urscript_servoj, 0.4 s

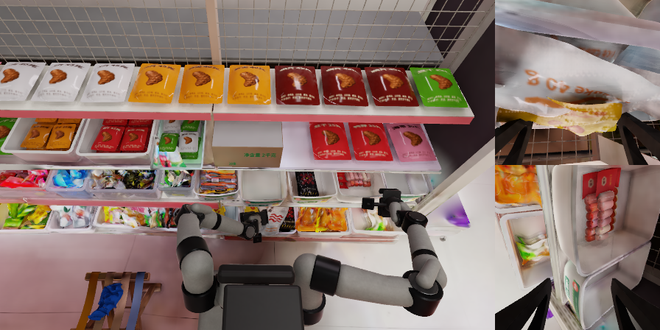R joints -67 100 -77 -94 -1 -16 -23, 383 -508 414, 62 0 -79, 79 0 62, 59. L joints -57 11 -109 -84 -64 29 -58, 419 5 133, 59 14 -80, -19 98 3, 83. Camera -156 21 1486, 54 1 -84, 3 -100 1
servoj([-1.1663, 1.7527, -1.3492, -1.6476, -0.0177, -0.2818, -0.4059]) # right
rq_move(87) # right
servoj([-0.9983, 0.1938, -1.9033, -1.4652, -1.1203, 0.4999, -1.0206]) # left
rq_move(18) # left

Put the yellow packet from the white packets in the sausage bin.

rq_move(84) # right
servoj([-0.9991, 0.1896, -1.9025, -1.4653, -1.1202, 0.4989, -1.0208]) # left
rq_move(65) # left
